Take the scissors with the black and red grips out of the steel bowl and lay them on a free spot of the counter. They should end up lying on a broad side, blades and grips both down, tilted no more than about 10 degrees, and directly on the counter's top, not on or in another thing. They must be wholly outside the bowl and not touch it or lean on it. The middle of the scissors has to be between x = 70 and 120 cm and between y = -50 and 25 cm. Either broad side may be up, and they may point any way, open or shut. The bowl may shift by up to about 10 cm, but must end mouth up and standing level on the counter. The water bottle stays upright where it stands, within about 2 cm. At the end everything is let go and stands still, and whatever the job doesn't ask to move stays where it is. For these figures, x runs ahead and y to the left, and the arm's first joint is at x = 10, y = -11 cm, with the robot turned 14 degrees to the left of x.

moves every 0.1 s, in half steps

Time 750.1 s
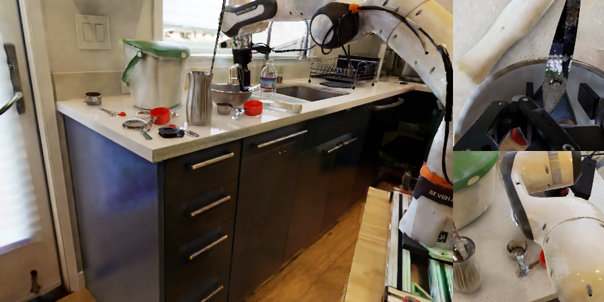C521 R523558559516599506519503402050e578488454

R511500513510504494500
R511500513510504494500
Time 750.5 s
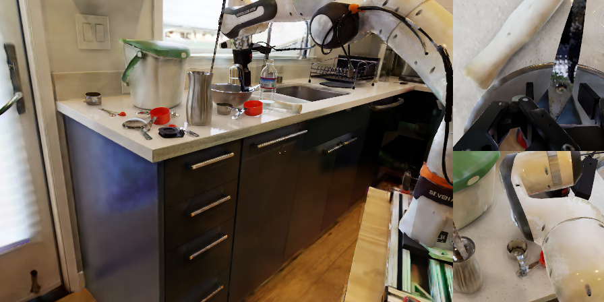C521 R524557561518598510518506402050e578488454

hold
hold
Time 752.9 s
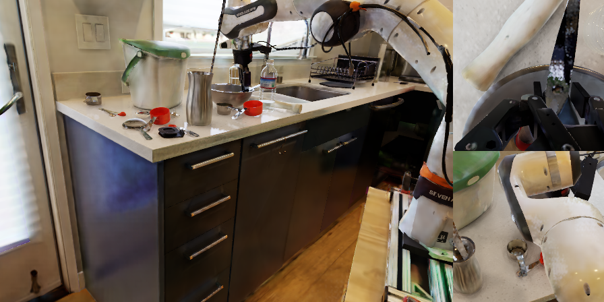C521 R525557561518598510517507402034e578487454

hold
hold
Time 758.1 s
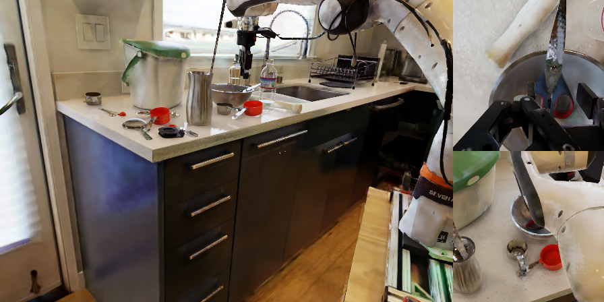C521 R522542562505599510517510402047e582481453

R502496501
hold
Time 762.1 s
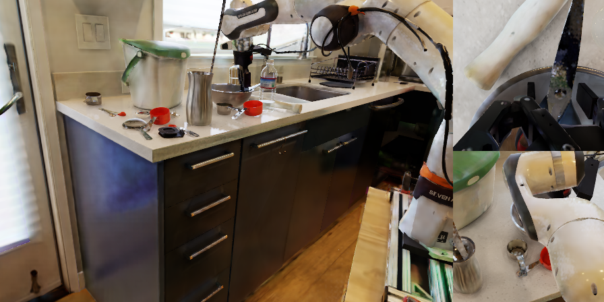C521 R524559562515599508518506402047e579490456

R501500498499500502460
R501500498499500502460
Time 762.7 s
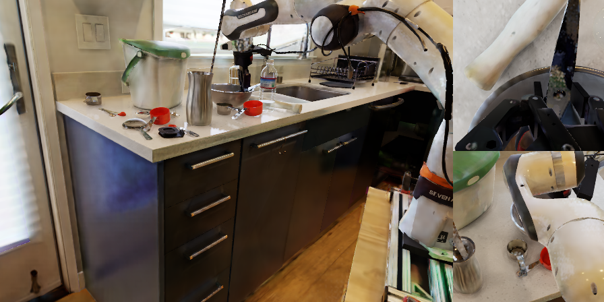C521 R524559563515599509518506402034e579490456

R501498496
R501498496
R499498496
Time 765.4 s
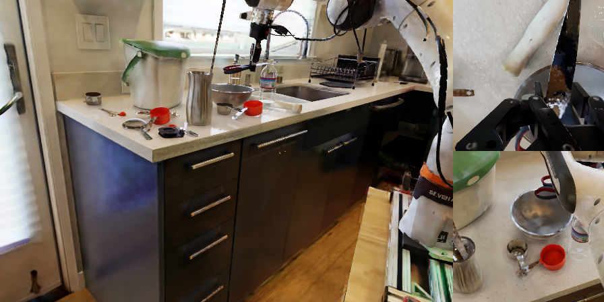C521 R529535568492599508505509400033e588479456

R498504506
R499502504
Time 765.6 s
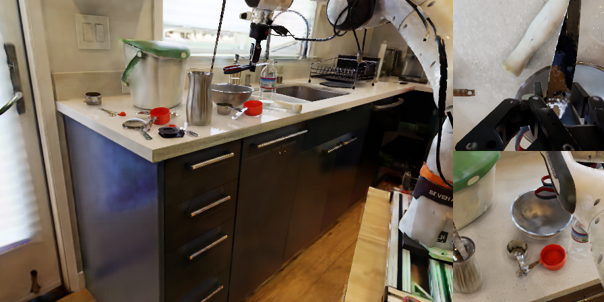C521 R529535569492599508505509401033e588479457

hold
hold
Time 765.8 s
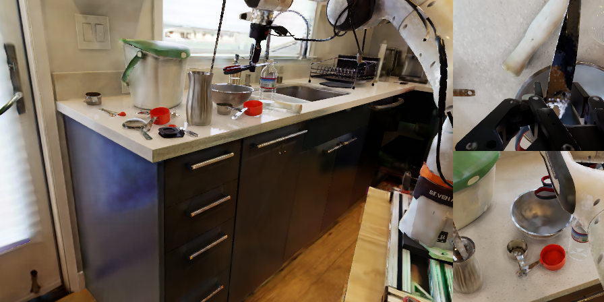C521 R529535569492599509505509401033e588479457

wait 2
R523502523501510502490
R544504545502518507490
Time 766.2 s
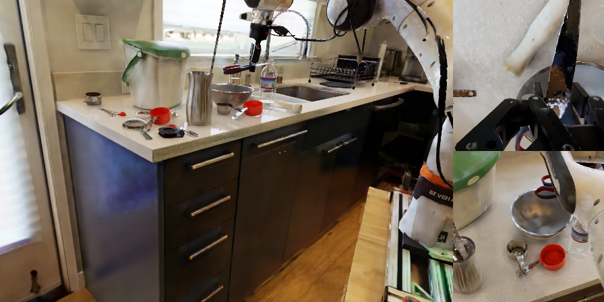C521 R530535570492599509503510401033e589479457

R554506553504522509490
R564512562503528513490
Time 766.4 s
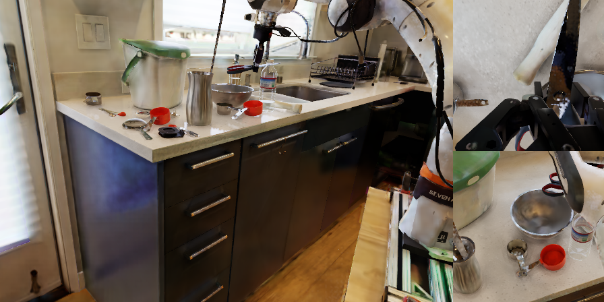C521 R534536574491599511497511401033e590479458

R566514565502534515490
R551514549501528513490
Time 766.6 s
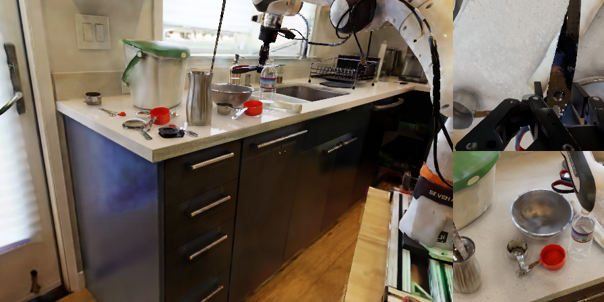C521 R538536578489599513490512401033e592480459

R546518545500532515490
R542522544500536516490
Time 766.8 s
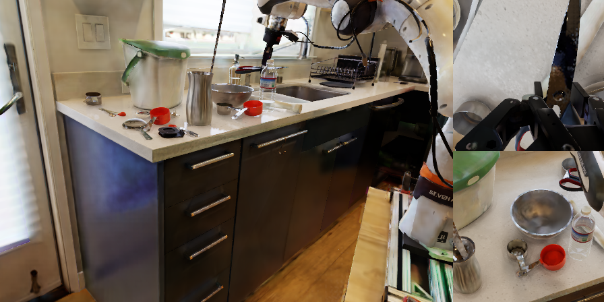C521 R542538582487598514482512402033e594481461

R544526545497542518490
R550530546497544518490
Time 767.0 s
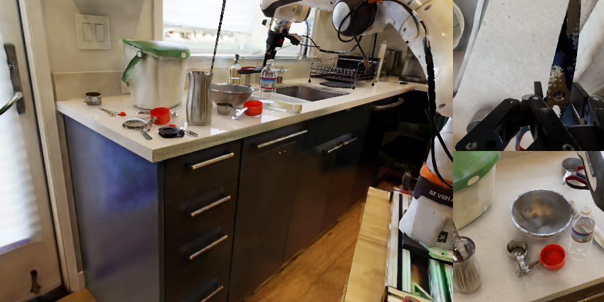C521 R546540586484597516469510405033e595482462

R548546546497546518490
R545560543497546518490
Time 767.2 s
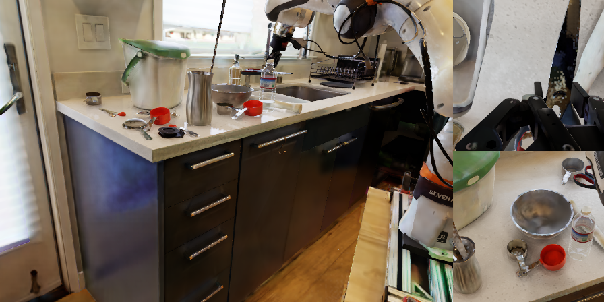C521 R549542589482597518460509409033e597482463

R530578527496540515490
R519588515497532512490
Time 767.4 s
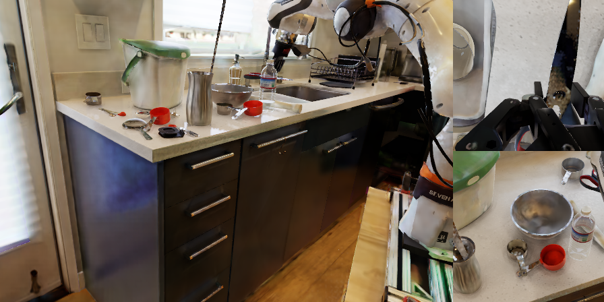C521 R552549593480596520448506415033e597484464

R511588505497526510490
R506560500498518506490
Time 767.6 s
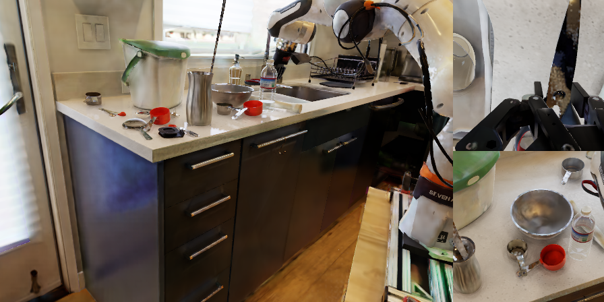C521 R553557594479596521443505418033e597485465

R503550495497514505490
R500542494497510505490
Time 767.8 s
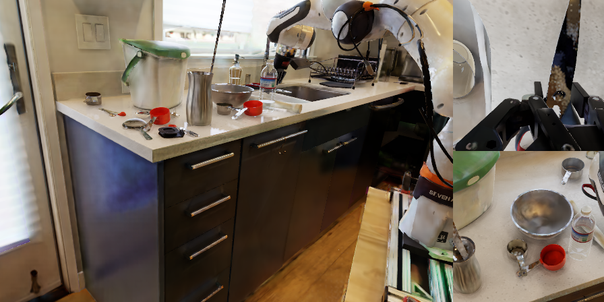C521 R553561594479595521440504420033e596486465

R500540494498510506490
R501540496499508504490
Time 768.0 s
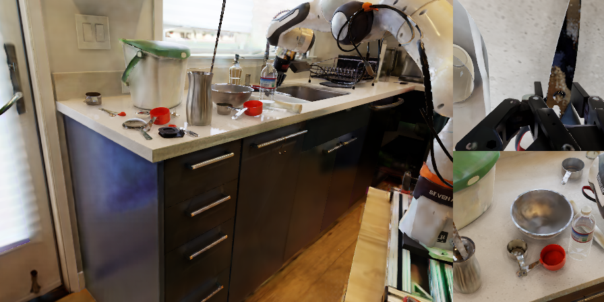C521 R553564594478595521438503422033e596486465

R500536494499506502490
R500530494
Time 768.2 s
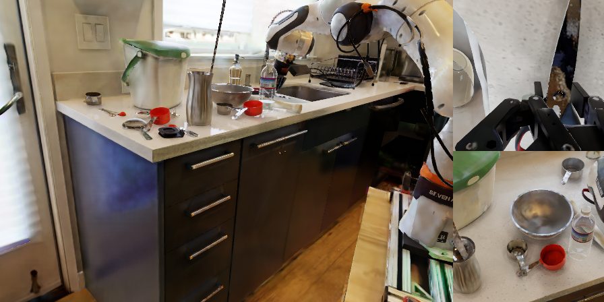C521 R553567594479595521437503422033e596487465

R497524495
R499514496
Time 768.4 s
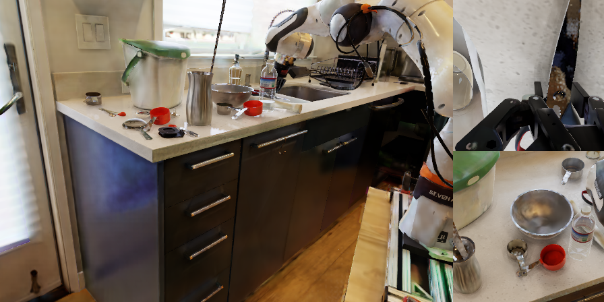C521 R553568594479595521437503423033e595487465

R499512496
R499514496
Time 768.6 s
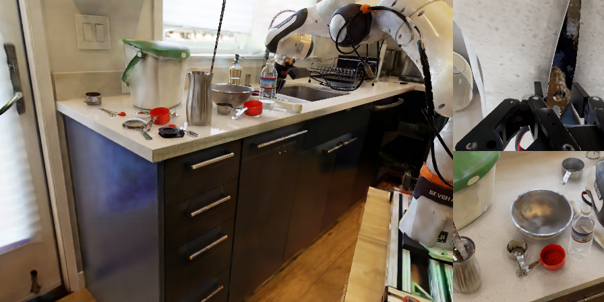C521 R553569594479595522437503423033e595487465

R499516496
R499516496
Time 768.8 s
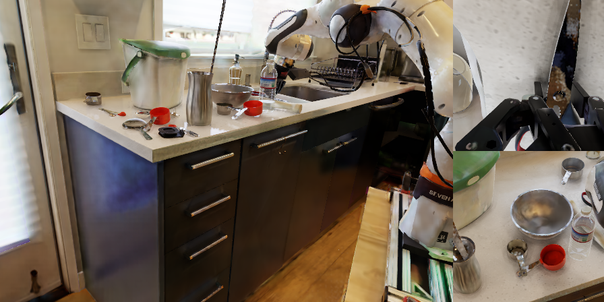C521 R553570594479595522436503423033e595488465

R497512495
R497510495
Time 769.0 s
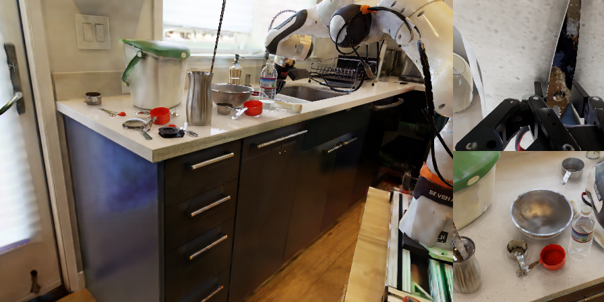C521 R553570594479595522436503423033e595488465

R497510495
R499510496
R499510496
R499510496
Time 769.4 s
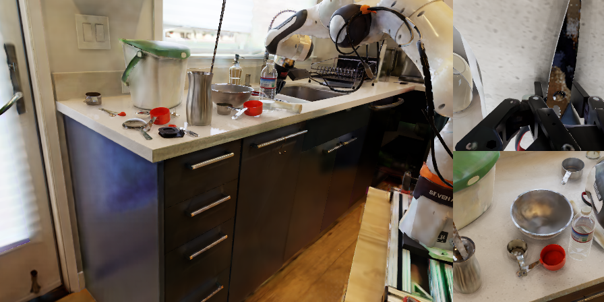C521 R553570594478595522436503423033e595488465

R499510496
R500510494
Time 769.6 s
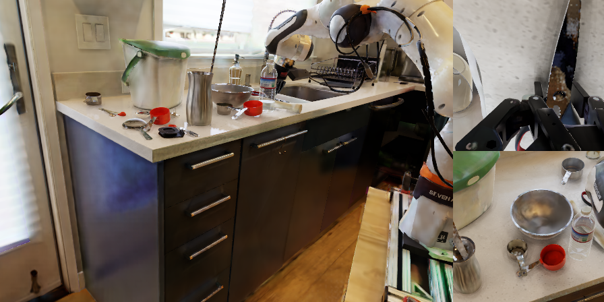C521 R553570594478595522436503423033e595488465

R502510494498498499521
R502510494498498499521
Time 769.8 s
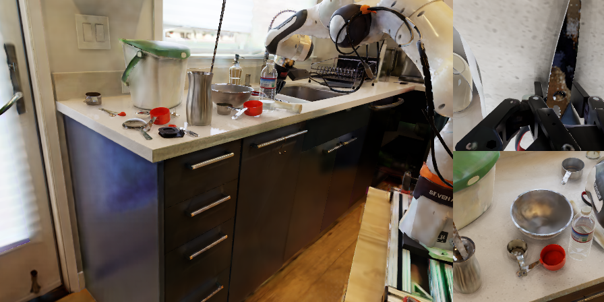C521 R553570594478595522436503423033e595488465

R502510494498498499521
R500508494498498499514
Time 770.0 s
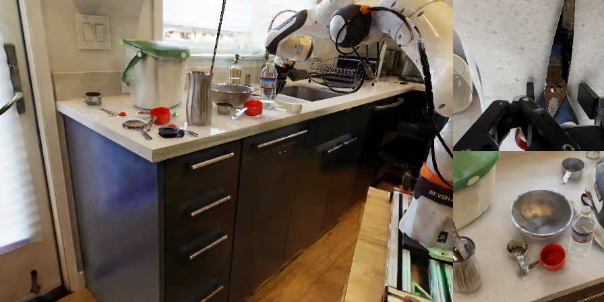C521 R553571594478595522436503424052e595488465

R499506496498496499505
R499504496
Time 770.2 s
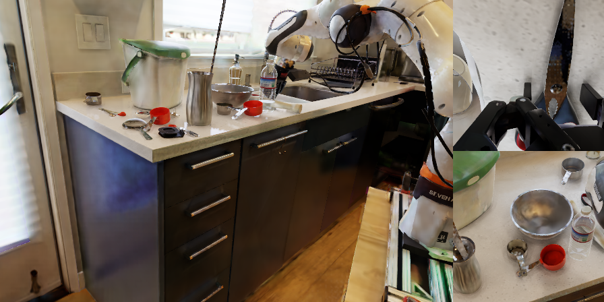C521 R553571594478595522436503423054e595488465

R499504496
R499504496
R499504496
R499504496
R499504496
R499504496
R499504496
R499504496
R502474492
R505446489
R510404486
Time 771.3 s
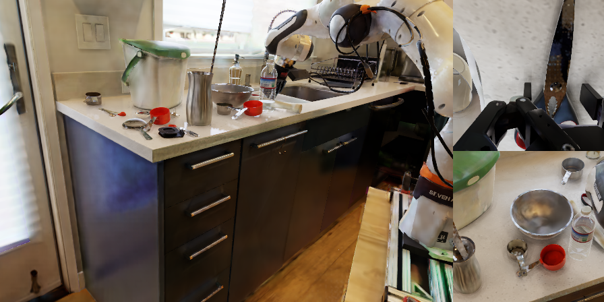C521 R553570594478595522436503423054e595488465

R515364481
R522346479
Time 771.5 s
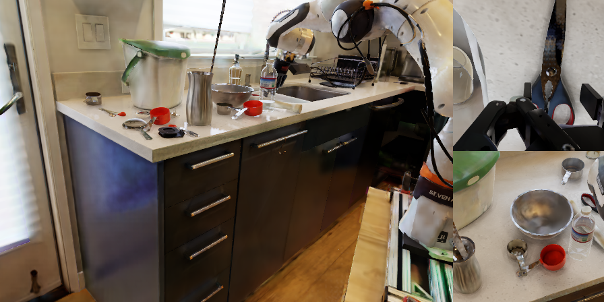C521 R552564593477595522436502423054e596485464

R527346476
R526392480
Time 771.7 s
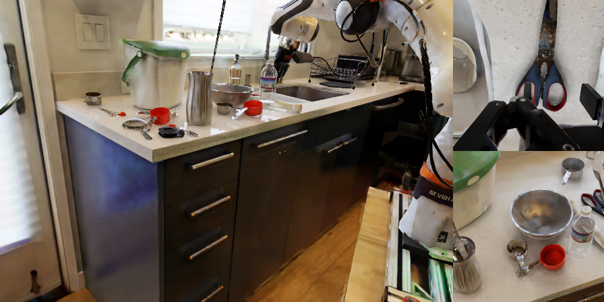C521 R553552592475594522437501422054e597480462

R522438485498500493500
R520474489498502493500
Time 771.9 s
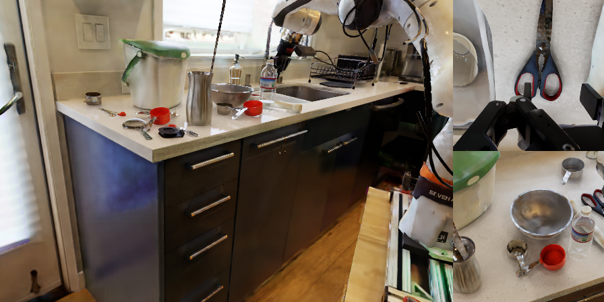C521 R553546592474594522437501422054e598477461

R519492492498502491500
R519492492498502491500
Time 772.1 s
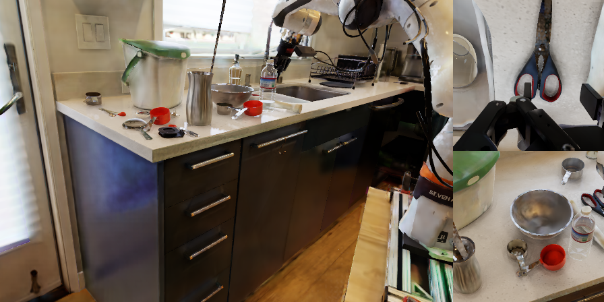C521 R554546591475594521437501422054e598477461

R518488494498502491500
R516488494498502493500
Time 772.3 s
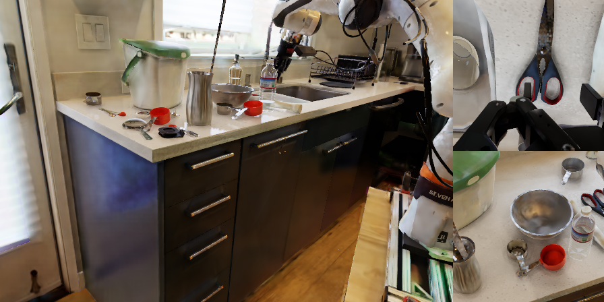C521 R554546591476595521437502422054e598477461

R510486494
R505488497
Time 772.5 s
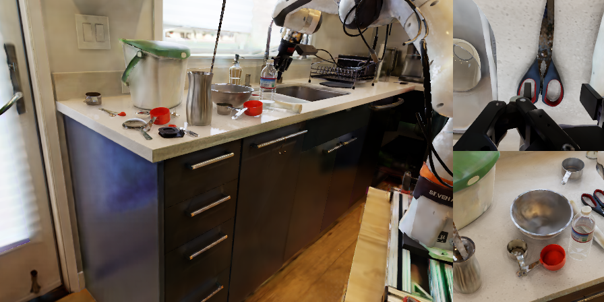C521 R556545591478595521437502422054e598476460

R501492498
hold
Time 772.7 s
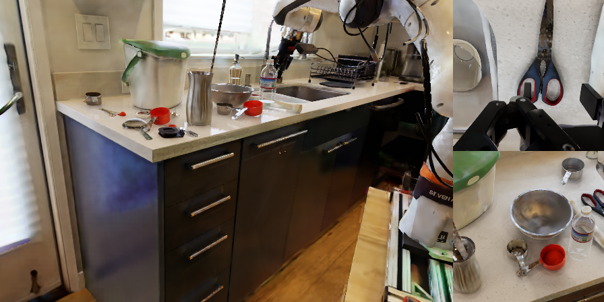C521 R556544590478595521437502423054e598476460

hold
hold
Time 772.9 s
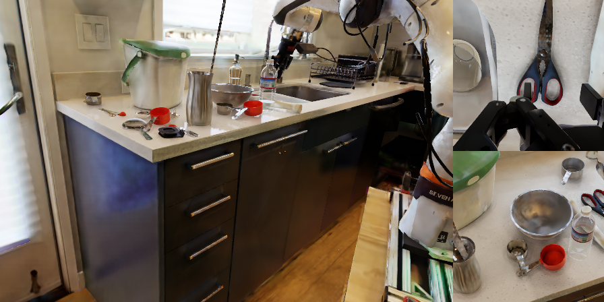C521 R556544590478595521437502423054e598476460

hold
hold
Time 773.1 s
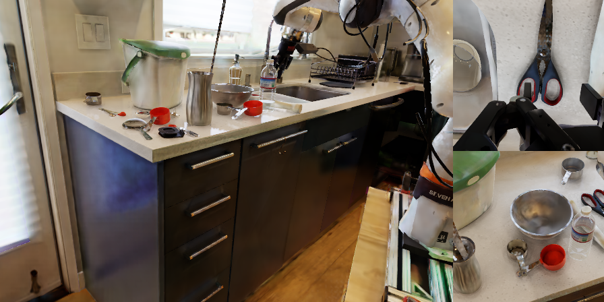C521 R556544590478595520437502423054e598476460

hold
hold
